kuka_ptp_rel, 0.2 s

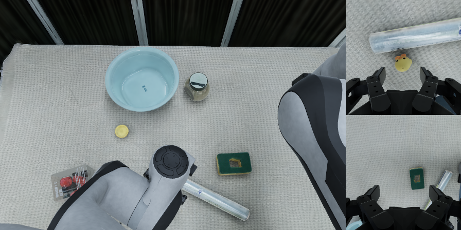R joints 1 -41 0 -152 -1 113 45, 339 -247 313, 3 -1 -100, -100 -3 -3, 85. L joints -5 -16 -55 -173 -38 152 -39, 165 42 55, -11 6 -99, -50 -86 0, 60. Camera 114 13 853, 36 3 -93, 10 -100 1

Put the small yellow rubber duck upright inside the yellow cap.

L: PTP_REL {A1 3.64, A2 4.83, A3 -2.32, A4 0.03, A5 3.58, A6 4.57, A7 -2.16}
L: GRIP(19.9)
